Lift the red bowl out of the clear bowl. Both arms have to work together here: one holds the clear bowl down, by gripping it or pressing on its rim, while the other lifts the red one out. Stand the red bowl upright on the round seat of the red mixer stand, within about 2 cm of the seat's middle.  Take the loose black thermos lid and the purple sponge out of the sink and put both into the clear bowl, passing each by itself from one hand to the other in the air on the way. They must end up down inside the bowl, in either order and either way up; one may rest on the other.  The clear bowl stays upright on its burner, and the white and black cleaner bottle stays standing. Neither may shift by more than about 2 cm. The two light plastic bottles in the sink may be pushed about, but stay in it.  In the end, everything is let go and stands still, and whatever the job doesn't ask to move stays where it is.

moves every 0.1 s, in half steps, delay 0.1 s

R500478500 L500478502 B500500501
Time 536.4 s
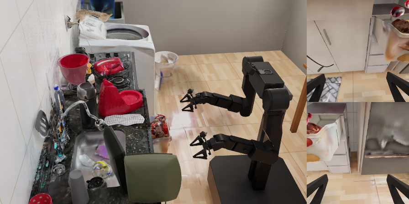C534 R544826715408539496495498600099e660834732 L550825599408538493493501600099e666834595

R498454502 L500456508
R496406502 L495404512500504504500
R488366501500498506500 L491370514500504506500
R486344501500498510500 L491352514500504510500
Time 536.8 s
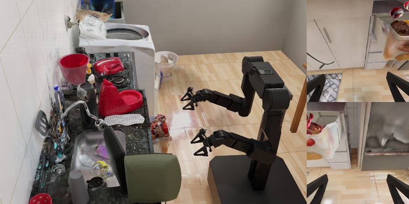C534 R545817714411545495494498600099e653834732 L550815599410544494494501600099e659834594

R488348503500498510500 L493356516500504510500
R492356502498498508500 L495362518500504508500
R494356506500500508500 L495362518500504508500
R494354506500500510500 L495360518500506510500
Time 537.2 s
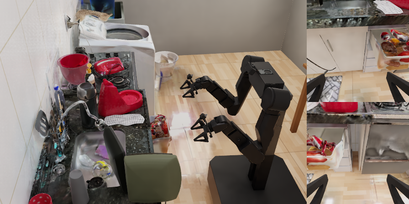C534 R543791714411546494493498600099e633829735 L549790602410544495495501600099e639829590

R494356504500500510500 L497364518500506508500
R494362504500498508500 L499372512500504506500
R496410502500498508500e410324740 L500414508490504506500e397218183
R503422518520498499500e418220770 L506426492480500497500e407128227
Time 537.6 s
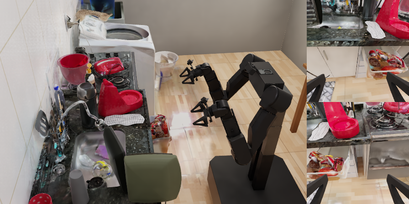C534 R541768715409541493494504600099e611807751 L548765605408539500498495600099e616805570

R504400502514496499500 L508414500486502491500e420112334
R500358498514496509500 L506378502490502495500e439136409
R500364494508496504500e466280540 L505356486488496497500e476188453
R500380496e489326517 L503350484488494501500e505262484
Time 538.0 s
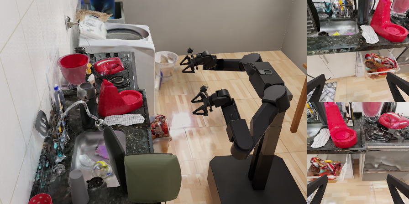C534 R541744714411544491490500600099e599755781 L548743609410544502502498600099e605750544

R496376504 L500358500494498506500e512344505
R492370510500502502500 L494386508
R491376512 L489386511500500500500
R489372513 L489374515500502502500
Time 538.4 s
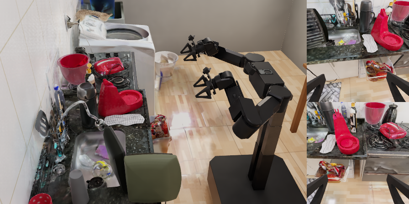C534 R541723713411544490489499599099e599733781 L548723610411545502503500600099e607723544

R492396510498502502500 L490396509
R494420506 L492418506
R496464498e506468494 L494464504
R498482496 L494488502
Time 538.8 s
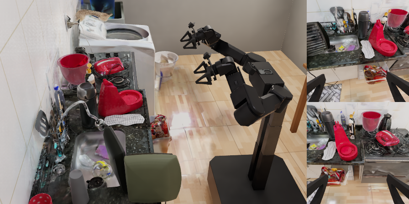C534 R540708715410543491490500599099e601722781 L548706611410543502502499600099e609712546

R500494498 L496502502
L496504504
L496504504
L496504504
L498502504
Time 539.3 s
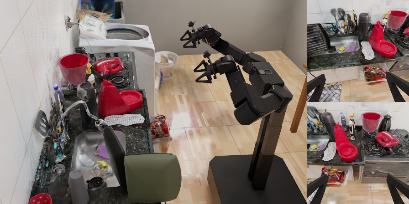C534 R539708715410543491490499600099e602720781 L547706611410543502502499600099e609711547

hold
hold
hold
hold
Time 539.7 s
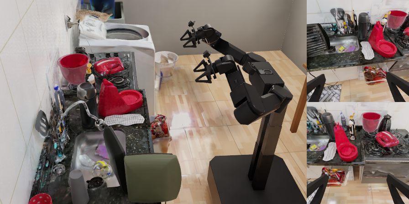C534 R539707715410543491490500599099e600720781 L547706611410543502502499600099e608711547

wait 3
B505498501
B509497501
B514495502
B518494502
B519493502
B520493502
B520493502
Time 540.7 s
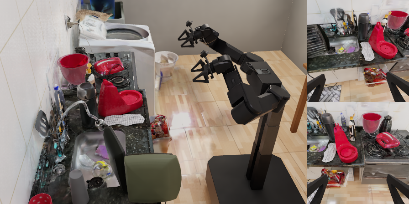C534 R534707715410543491489500599099e596720782 L542706612410543502502499600099e604711548

B520493502
B520493502
B519493502
B519493502
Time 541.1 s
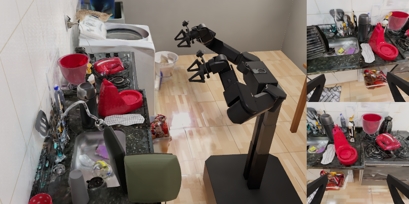C534 R529707716410543490489500599099e590720783 L537706613410543502501499600099e600711549

B519493502
B519493502
B519493502
B520493502
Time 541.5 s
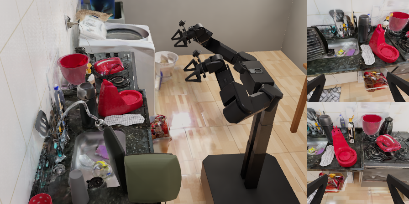C534 R524707717410543490489500599099e586720783 L533706613410543501501499600099e596711550

B520493502
B520493502
B520493502
B519493502
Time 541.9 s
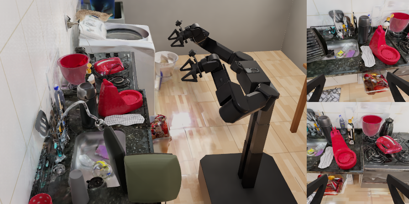C534 R519707717410543490488500599099e580720784 L529706614410543501501499600099e591711551

B519493502
B519493502
B519493502
B520493502
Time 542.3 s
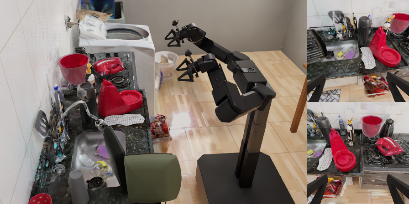C534 R514707718410543489488500599099e574720785 L523706615410543501500499600099e586711552

B520493502
B520493502
B519493502
B519493502
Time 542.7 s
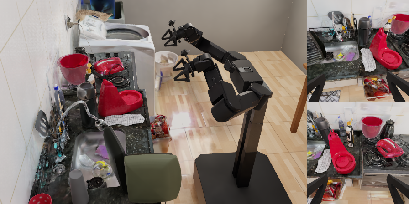C534 R508707719411543489488500599099e569720786 L519706615410543500500499600099e582711553

B519493502
B519493502
B519493502
B520493502
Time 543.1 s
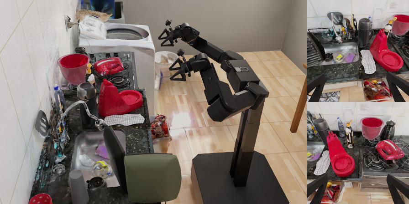C534 R503707719411543489487500599099e564720787 L514706616410543500500499600099e578711553

B520494502
B520494503
B520493503
B519493502
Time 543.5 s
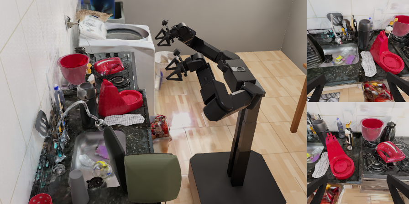C534 R499707719411543488487500599099e559720787 L510706616410543499499499600099e574711554

B519493502
B519493502
B519493502
B519493502
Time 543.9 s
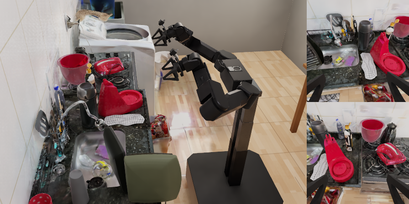C534 R494707720411543488486500599099e553720788 L505706617410543499499499600099e569711555

B520493502
B520493502
B520493502
B520493502
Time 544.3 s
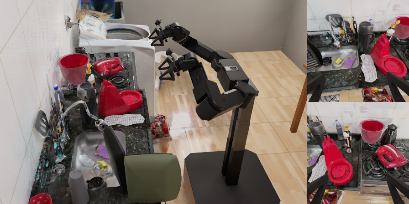C534 R488707721411543487486500599099e547720789 L500706618410543499498499600099e564711556

B519493502
B519493502
B519493502
B519493502
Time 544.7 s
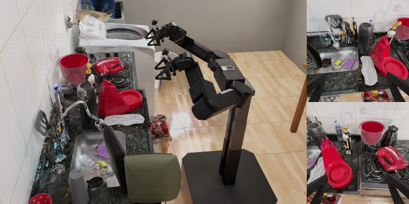C534 R483707721411543487486500599099e543720790 L496706618410543498498499600099e560711557

B519493502
B519493502
B519493502
B520493502
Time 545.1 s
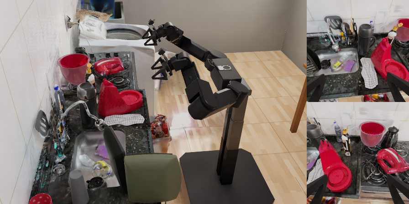C534 R478707722411543487485500599099e537720790 L491706619410543498497499600099e556711557

B520493502
B520493502
B520493502
B519493502
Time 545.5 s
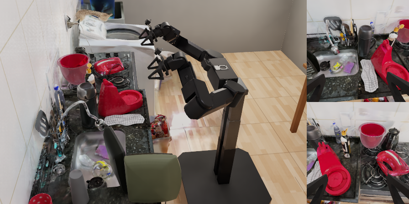C534 R473707722411543486485500599099e531720791 L486706619410543498497499600099e551711558

B519493502
B519493502
B519493502
B520493502
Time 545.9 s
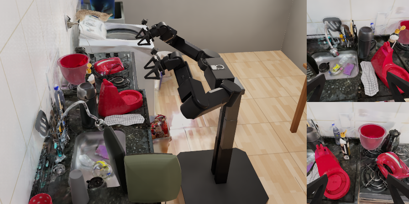C534 R468707723411543486484500599099e526720792 L482706620410543497497499600099e547711559

B520493502
B520493502
B519493502
B519493502
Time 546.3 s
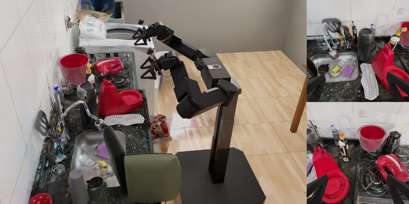C534 R462707723411543486484500599099e520720793 L476706620410543497496499600099e542711560

B519493502
B519493503
B519493502
B520493502
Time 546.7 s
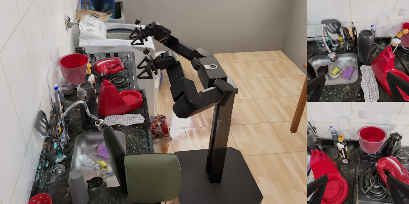C534 R458707723411543485483500599099e516720793 L472706620410543497496499600099e538711560

B520493502
B520493502
B520493502
B519493502
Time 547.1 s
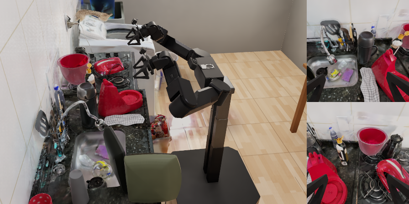C534 R452707724411543485483500599099e510720794 L467706621410543496495499600099e533711561

B519493502
B519493502
B519493502
B519493502
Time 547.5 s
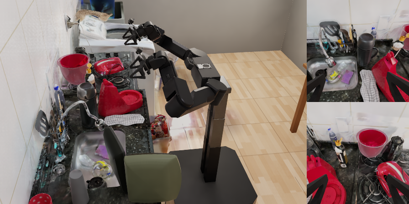C534 R448707724411543485483500598099e505720794 L463706621410543496495499600099e529711562

B520493502
B520493502
B520493502
B519493503
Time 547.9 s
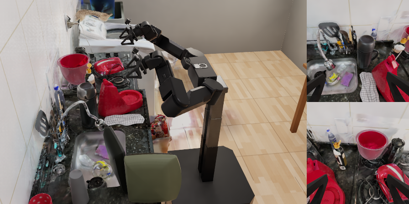C534 R442707724411543484482500598099e499720795 L458706622410543495495499600099e525711562

B519493503
B519493502
B519493502
B520493502
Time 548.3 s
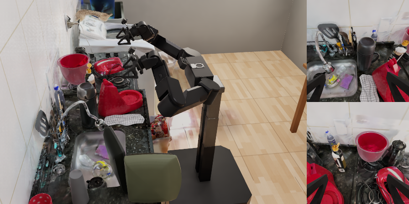C534 R437707725411543484482500598099e494720795 L454706622410543495494499600099e520711563

B520493502
B520493502
B519493502
B519493502
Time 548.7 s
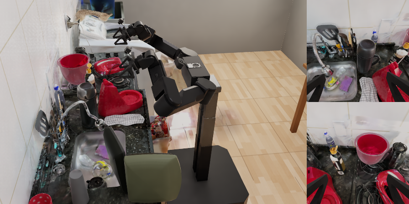C534 R432707725411543483481500598099e488720796 L449706622410543495494499600099e516711564

B519493502
B519493502
B519493502
B519493502
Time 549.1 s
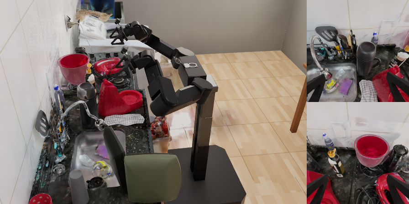C534 R426707725411543483481500598099e482720796 L443706623410543494493499600099e511711564

B520493502
B520493502
B520493502
B520493502
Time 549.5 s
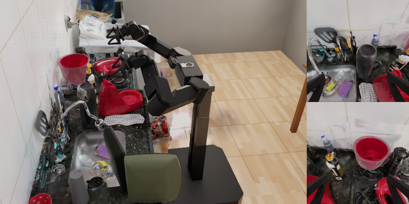C534 R421707725412543483481500598099e477720797 L439706623410543494493499600099e506711565

B519493502
B519493502
B519493502
B519493502
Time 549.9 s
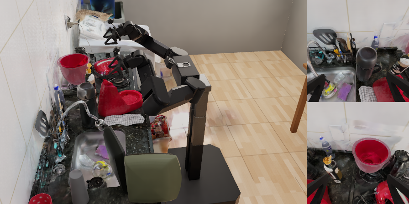C534 R416707726412543482480500598099e472720797 L434706623410543494493499600099e502711566

B519493502
B519493502
B519493502
B520493502
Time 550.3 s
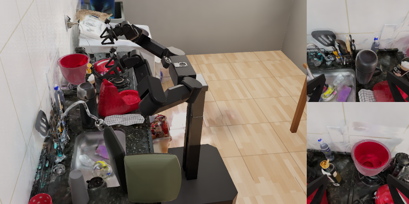C534 R412707726412543482480500598099e467720798 L430706624410543493492499600099e498711566

B515495502
B510496501
B506497501
hold
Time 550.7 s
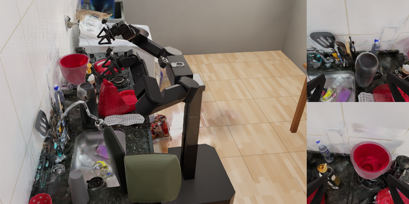C534 R408707726412543482480500598099e463720798 L426706624410543493492499600099e495711566

hold
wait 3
R494502497500500498495 L498506514495506503500
R490504496501502496495 L494508527489510504500
R477512490501502492491 L492520551483518507500
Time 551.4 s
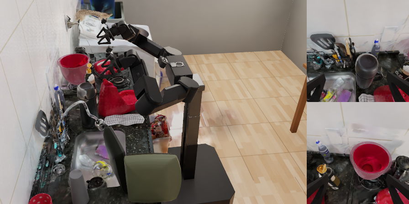C534 R407707727412544482481500598094e462719797 L425706625409542493494502600099e493711567

R469516481504502488494e497468481 L492524574476524510500e478486523
R461520480504504485491e496458475 L493532582474526510500e478480527
R461506490507510491495 L496528576470524511500
R459508488504508490491 L498520579472526514500
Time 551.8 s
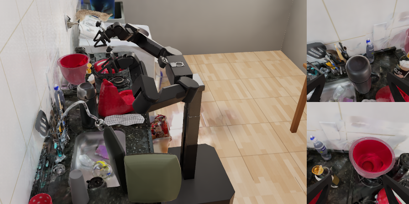C534 R399711723416553487484499599081e461714793 L422710640405532503510521597099e488710572

R458518483504508486494 L498526579472526510500
R458518485504508486491e491466466 L498532577474524510500e473488530
R456518485504506486494e495460467 L498536577474524508500e473488532
R459506490506508491491 L502536575469526507500
